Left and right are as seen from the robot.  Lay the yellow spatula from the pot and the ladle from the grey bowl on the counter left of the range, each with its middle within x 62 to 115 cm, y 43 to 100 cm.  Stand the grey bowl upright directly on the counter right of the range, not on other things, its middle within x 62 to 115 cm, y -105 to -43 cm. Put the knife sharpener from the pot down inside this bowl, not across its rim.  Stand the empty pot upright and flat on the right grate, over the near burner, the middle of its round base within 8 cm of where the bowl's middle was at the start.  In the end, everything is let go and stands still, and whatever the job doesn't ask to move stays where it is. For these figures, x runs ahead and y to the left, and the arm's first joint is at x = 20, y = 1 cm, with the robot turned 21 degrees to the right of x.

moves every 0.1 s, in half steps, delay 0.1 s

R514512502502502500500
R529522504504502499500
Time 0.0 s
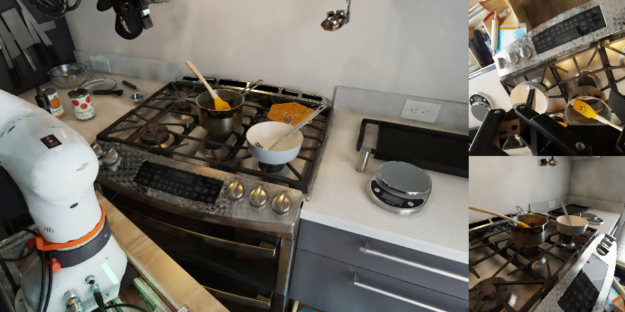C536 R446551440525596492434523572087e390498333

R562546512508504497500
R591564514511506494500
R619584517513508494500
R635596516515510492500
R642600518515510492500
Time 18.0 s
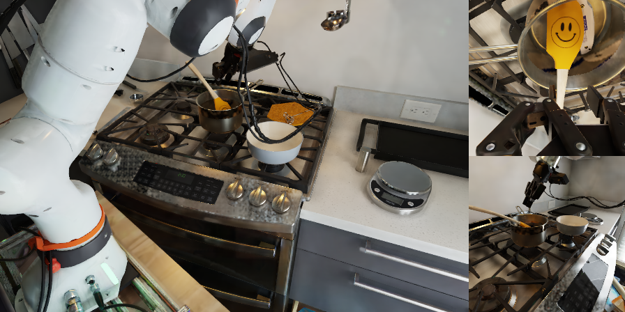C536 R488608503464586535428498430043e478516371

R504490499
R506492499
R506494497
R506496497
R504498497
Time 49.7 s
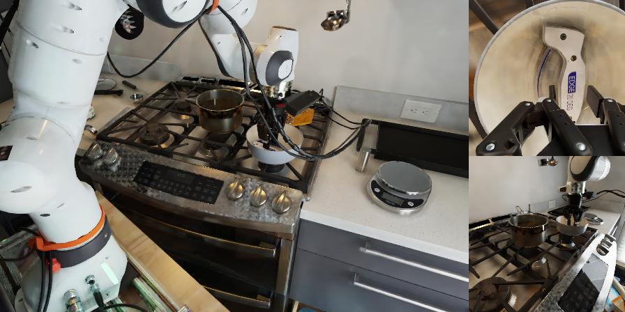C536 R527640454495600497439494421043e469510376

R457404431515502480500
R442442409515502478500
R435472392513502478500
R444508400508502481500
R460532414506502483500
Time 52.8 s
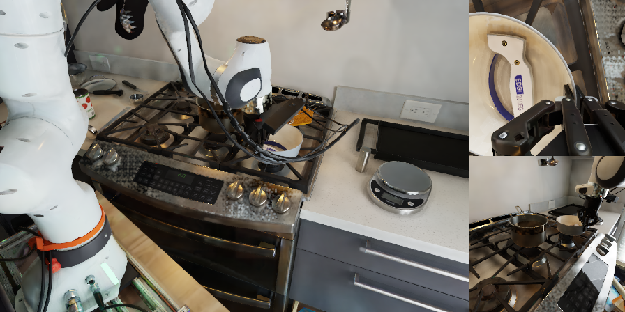C536 R517640438508599509437512423006e453498369

R500498500500500500495
R500498500500500500495
R500498500500500500495
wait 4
R500476500
R502452498
R516432482
R531420462498500500495
R559436430496502501495
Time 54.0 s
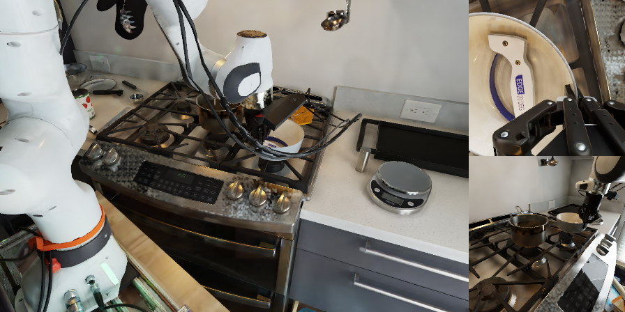C536 R518635438508599511436513424005e450497368

R580458407496502503495
R595480395499504504495
R605492393501504504495
R607498397501504506495
R608500403503504508495
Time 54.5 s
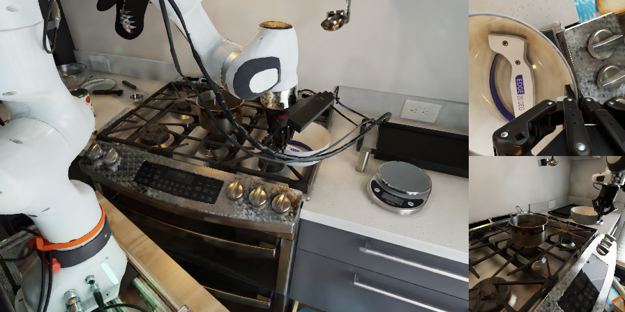C536 R534628419511599508433513427005e446495364

R609504409503504508495
R613508408503502508495
R604520418503502508495
R597532427503502508495
R578546445501500508495
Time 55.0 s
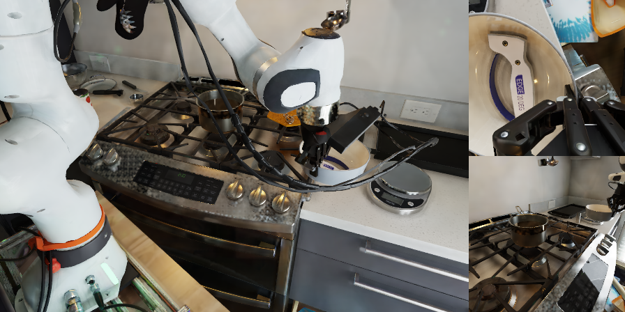C536 R552628399512599508429514431005e454497359

R561556460501498508495
R542546480501496506495
R529532494501496506495
R522518501
R518508502
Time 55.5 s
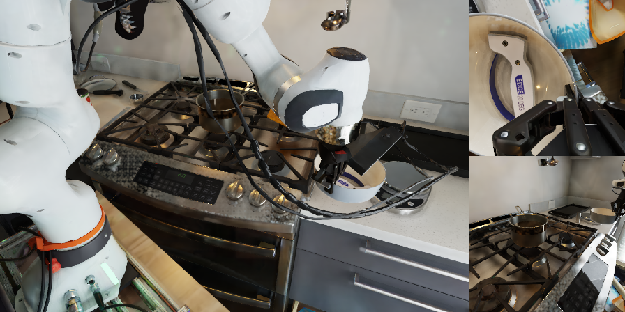C536 R559634392510599508427512432005e462501356

R516506500
R514506500
R510508499
R506508499
R504506497
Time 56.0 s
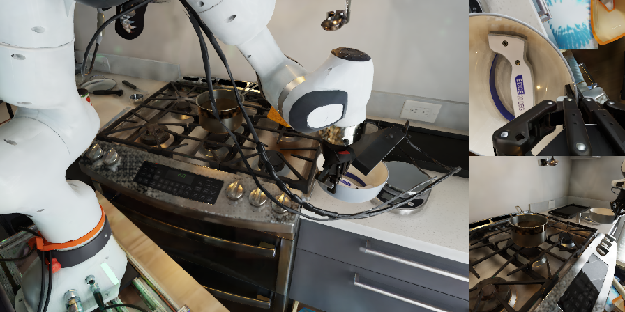C536 R561634393509599508428512432005e464502355

R501502496
hold
hold
hold
hold
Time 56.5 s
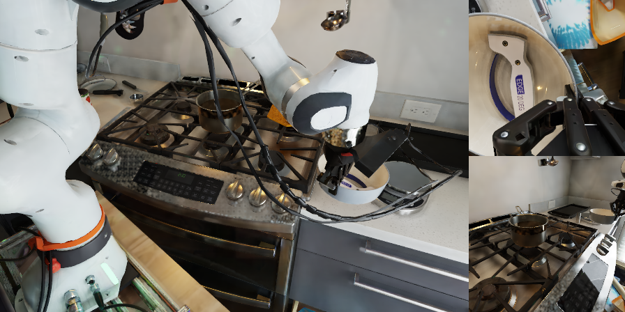C536 R562635393508599508429511431005e466503355

R496498501
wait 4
R496522501
R498544502
R498546502
R501556504
R507556507503504496495
R509552509503504494495
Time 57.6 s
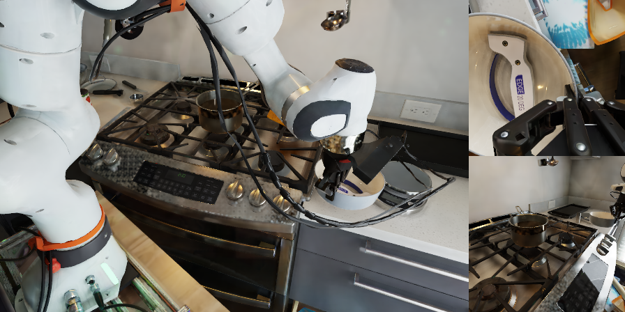C536 R560640392506600507430509429005e468505354

R508548511501504494495
R508540511501506496495
R508534513501506496495
R510530511501506496495
R511530511501506494495
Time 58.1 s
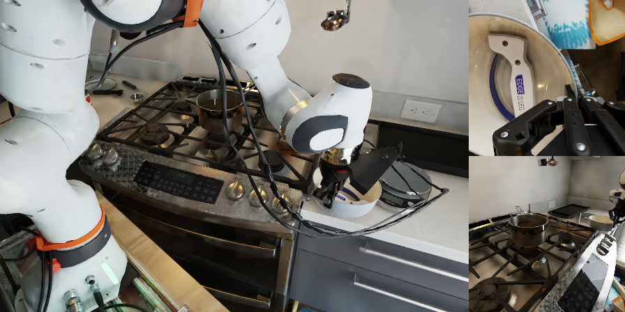C536 R560647392506600508430510429005e472508354

R511530511501506494495
R511528511503506494495
R511522511503504496495
R511516511503504496495
R511512511501504496495
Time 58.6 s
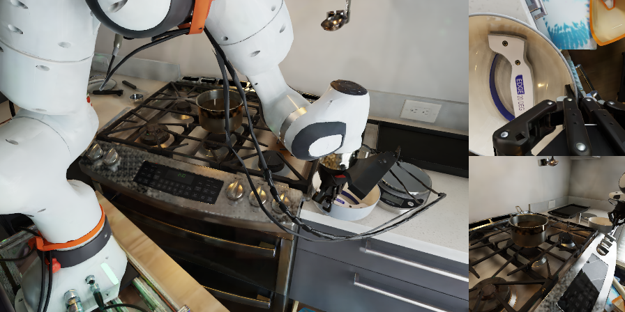C536 R560650392506600508430510429005e474509354

R513510510501504494495
R513510510501504494495
R509510509501504496495
R505508507
R504504503
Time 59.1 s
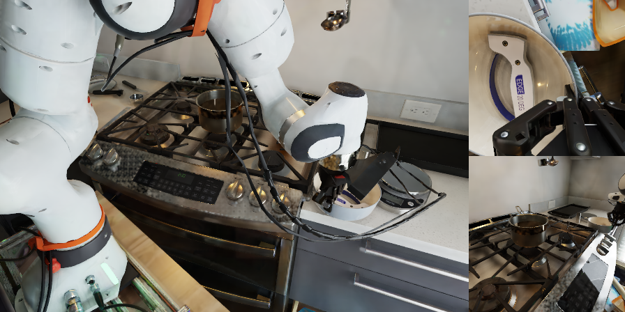C536 R561651393508599508429512430005e474510355

hold
hold
hold
hold
hold
R498500500500500500529
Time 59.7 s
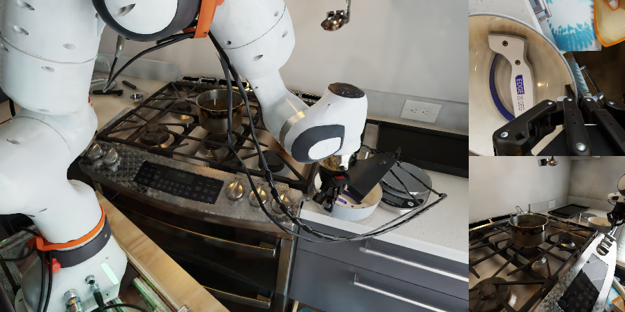C536 R562651393509599508429512431005e475510355

R498500500500500500529
R498500500500500500527
R496500499500500502517
R496500499500500502507
R496500499
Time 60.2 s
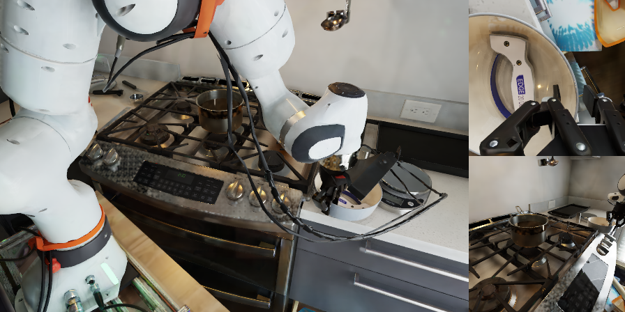C536 R562651393509599508429512431034e474510355

R496500499
R496500499
R496500499
R496500499
R496500499
R496500499
R494476497
R491452495
R475412507
R458376520
R421376555500500498500
R386390582
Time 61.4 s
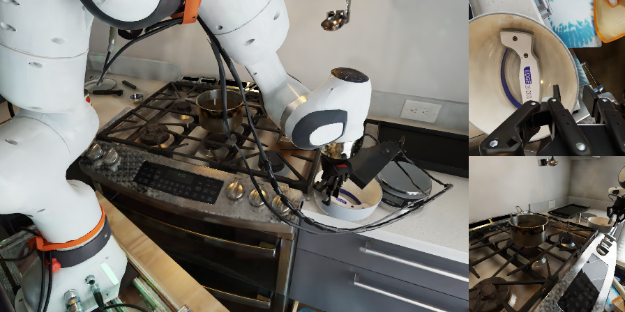C536 R561644395508599509427512432034e471507355

R360412599498500498500
R348426605498504498500
R350430605497506496500
R354432600497508496500
R358434598497508494500
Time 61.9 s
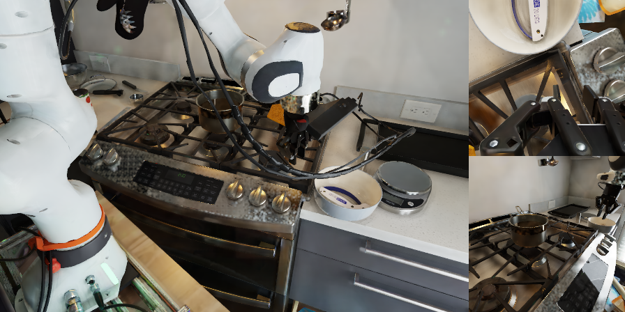C536 R539627419509599511428514432034e450496363

R360436597497508494500
R362444599497508494510
R364448601497508494510
R364456603499508496507
R367462604499508496500
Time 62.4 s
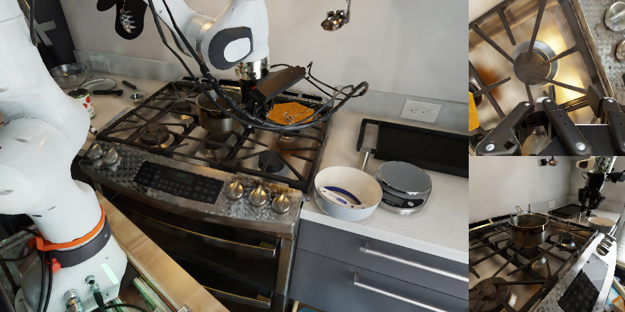C536 R513617443510599511427515434044e432492368

R367470604499508496500
R369476606499508496500
R374480612499508496500
R378484615499508494500
R386488614501508496500
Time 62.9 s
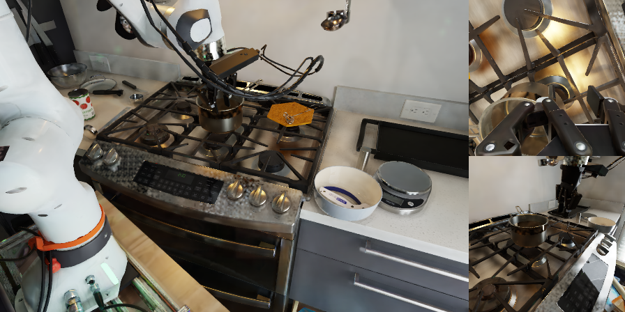C536 R487613465513599511425517437044e424492371

R392494613502506498500
R416498594
R438500577
R468502549501504506500
R486502530
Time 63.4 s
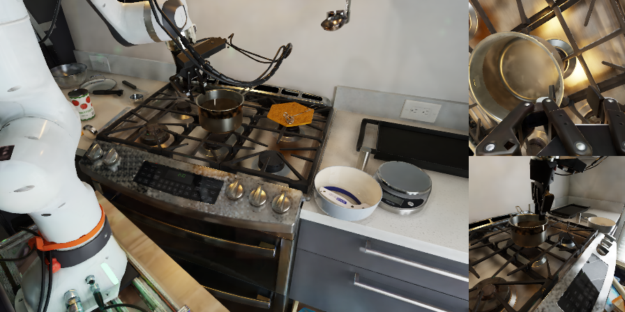C536 R469612481516598511424520438044e427493374

R496500517
R499498510
R499498508
R501496506
R499498506
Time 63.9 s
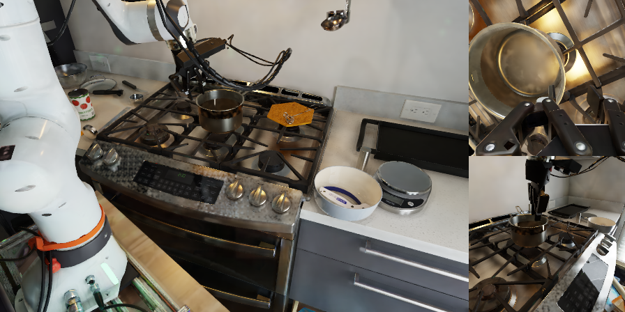C536 R468612484514598511422518440044e431494375

R499498504
hold
hold
hold
hold
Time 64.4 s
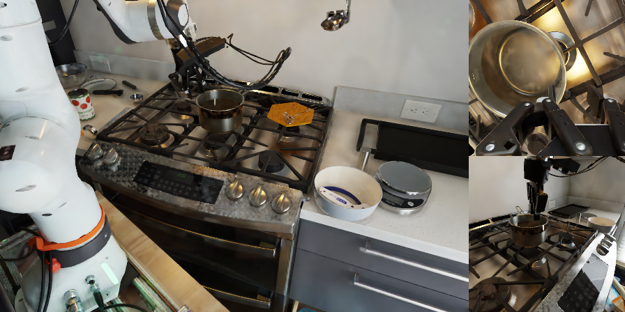C536 R467612485514598511422518439044e432494375

hold
R504520501
R505540505
R505558507
R504568514
R505570520504500503500
R503568524507498505500
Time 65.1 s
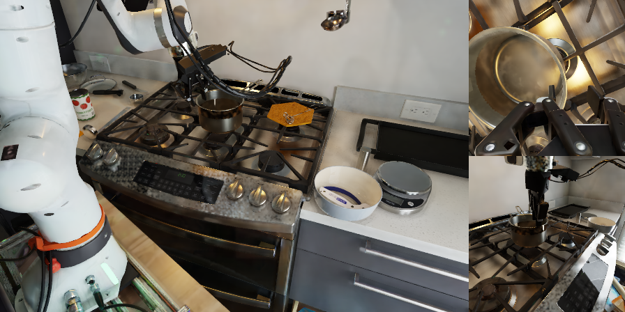C536 R469619484517598508423518439044e439496378

R501562524507498505500
R499558524507498505500
R497538523506500503500
R495520521508500503500
R492504519508500503500
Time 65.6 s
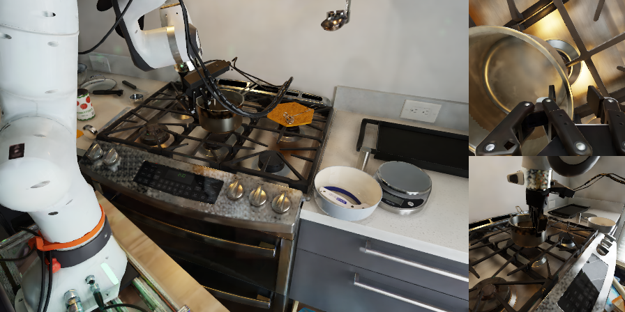C536 R471631485515599508422517439044e448501382

R494496517508498501500
R496494515508498501500
R496494515508498501500
R497496508
R496500503
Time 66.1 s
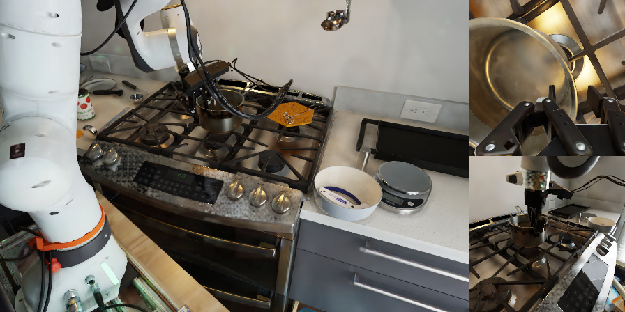C536 R470631487515598510422518440044e449501383

hold
R497502496
R497502494
R499502494
R499500496
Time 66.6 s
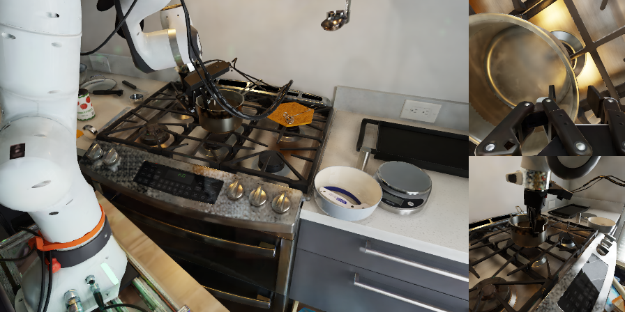C536 R470631488514598512422518440044e449501383

hold
hold
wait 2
R502498498500500498460
R502498498500500498460
R502498498500500498460
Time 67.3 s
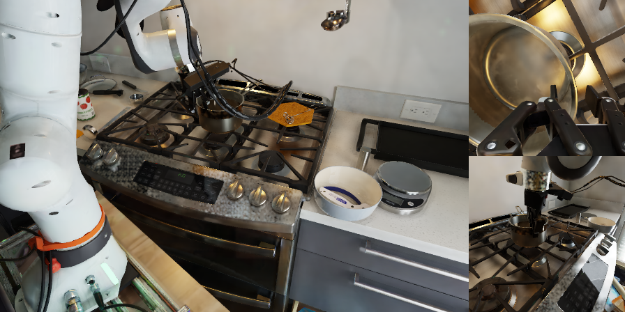C536 R470631488514598512422518440035e449501383

R502498498500500498470
R502498498500500498480
R500498498498500500489
R500498498498500500489
R500498498498500500489
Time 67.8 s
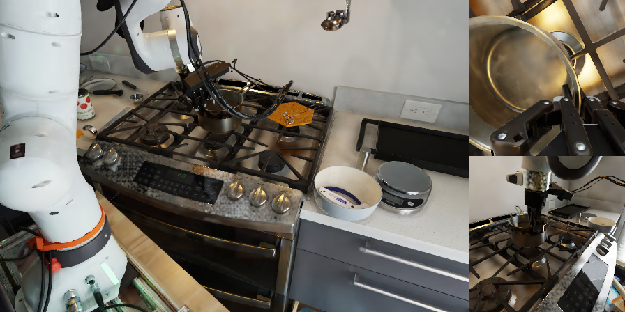C536 R470631487514598512422518440011e449501383

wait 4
R500474498
R500452498
R518430483
R539412473
R576424446503498494490
R602444418503500492490
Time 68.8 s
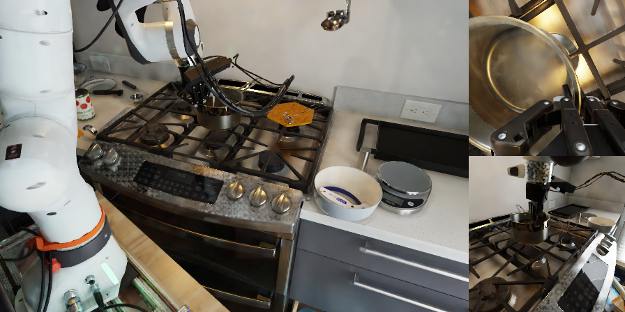C536 R471625485511599510422515439011e445499380

R616466400503500492490
R620476397505500493490
R618480404507498493490
R619478408507498493490
R621478411509498493490
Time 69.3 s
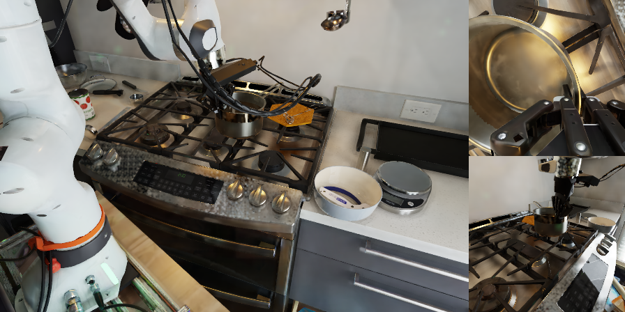C536 R490622465511599507422513439011e436494373

R624476413509498491490
R613488423509498491490
R604498432509498491490
R581514453509498493490
R565526471509498495490
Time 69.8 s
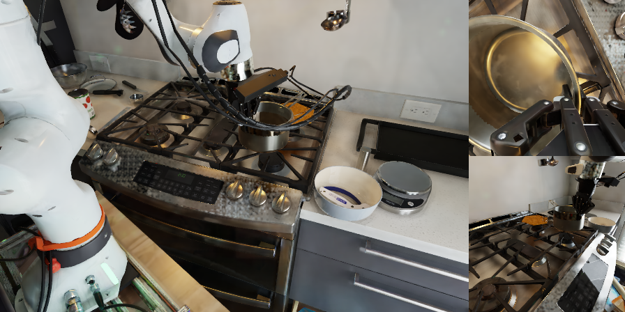C536 R509623446512599508422514439011e435493370

R544520494509498495490
R532512510507496495490
R527502519507496495490
R525494523507498495490
R527490523509498495490
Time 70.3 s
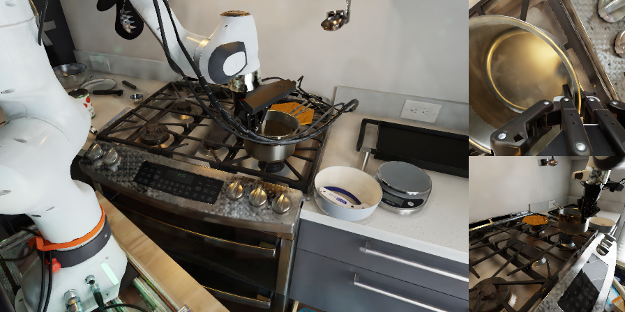C536 R512627441512599508422514439011e438493369

R527490523509498495490
R525492519507498495490
R518496514
R511498511
R503500508
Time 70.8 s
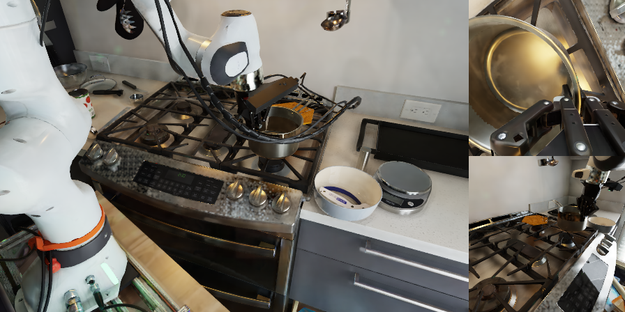C536 R515626443515598511423519439011e439494369

R501500506
hold
hold
hold
hold
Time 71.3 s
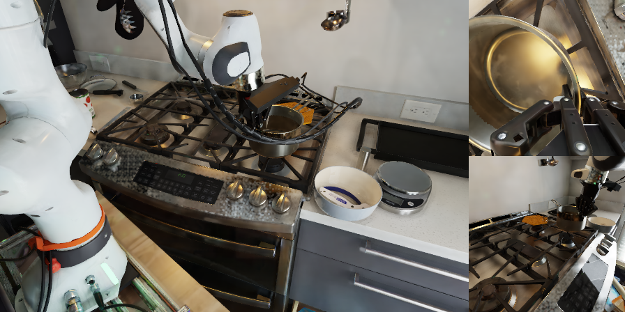C536 R515626444515598512423519439011e441494369

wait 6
R498510498
R498520498
R498530498
R498536498
R498530498502506502490
R498522500502506502490
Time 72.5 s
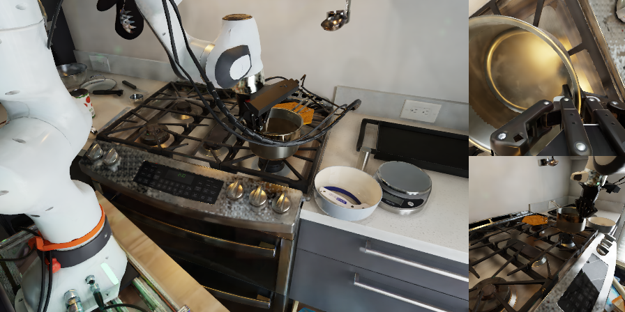C536 R515628444515598511425519437011e443494368

R498514500502506502490
R498508502502506500490
R498504502502506500490
R498504502502506500490
R496504501
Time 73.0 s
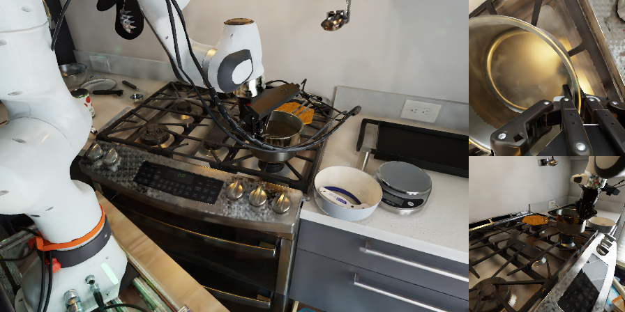C536 R516630444514598511424518438011e445495368

R494504501
R494504501
R496502501
hold
hold
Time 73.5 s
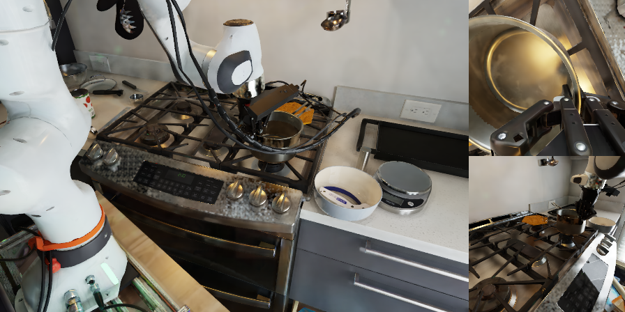C536 R515631444514598512423519440011e445495369

R500500498498500500529
R500500498498500500529
R498500498498500500528
R493504493496500503518
R493506491496500503508
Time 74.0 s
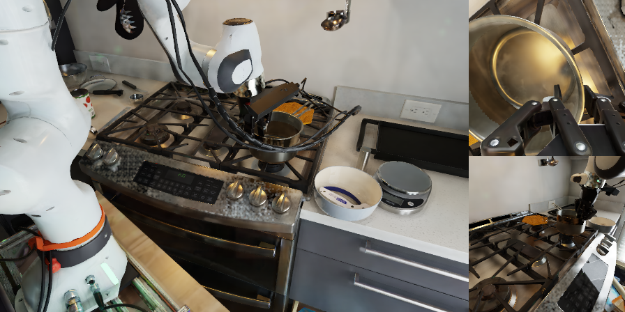C536 R516630445516598513423520440031e445495369

R493508491
R493508491
R493508491
R493506493
R495504495
R496502497
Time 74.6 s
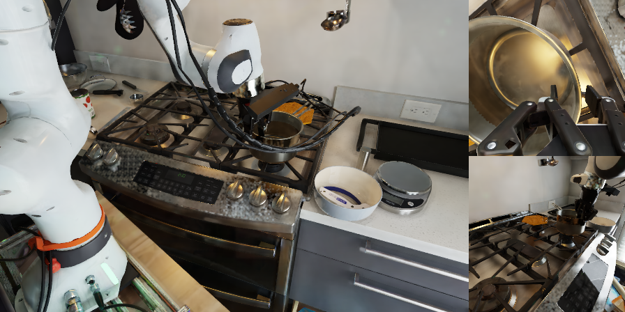C536 R516631444515598512423519439039e445495369

R498502498
R496482499
R494462497
R489426493
R485394490
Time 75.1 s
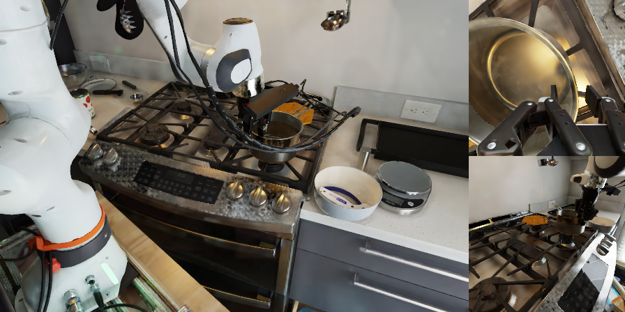C536 R515629444514598511422518440039e442495369

R484374484
R481364480499496496500
R482384484499494496500
R484404488500494498500
R491440493
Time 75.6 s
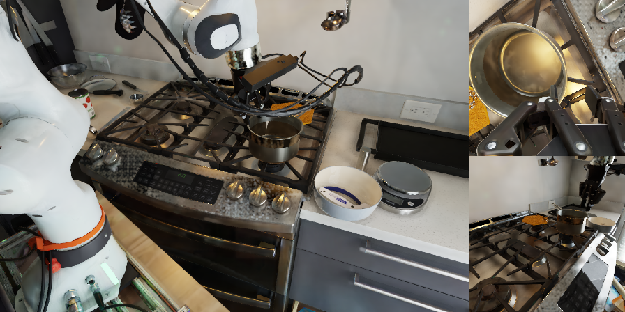C536 R512610441515598510421518441039e422491368

R496468499
R499488504504496503500
R501496506504496503500
R501498506504494503500
R501498506504496503500
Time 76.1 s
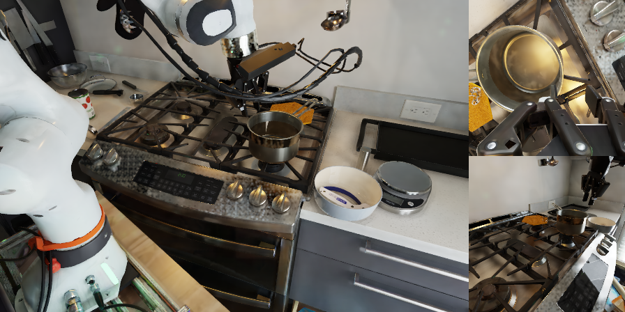C536 R511604440516598509422518441039e415491367

R501498504
R501498504
R503498504
hold
hold
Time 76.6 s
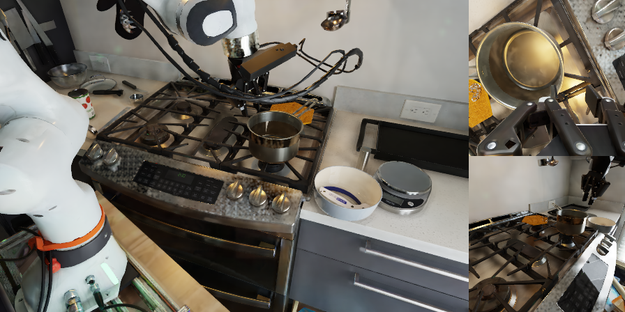C536 R511604440514598511422518440039e415491367

hold
hold
hold
hold
hold
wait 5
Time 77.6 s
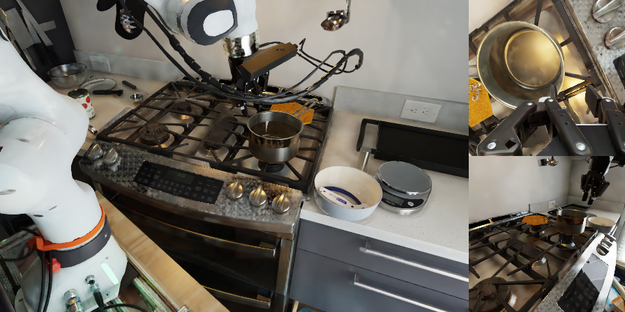C536 R511604441514598512422518440039e416491367

hold
hold
hold
hold
hold
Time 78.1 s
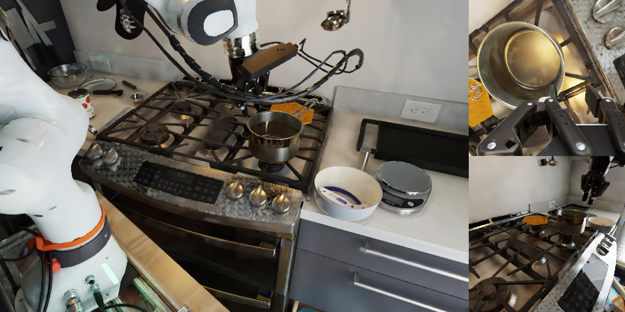C536 R511604441514598512422518440039e416491367

done
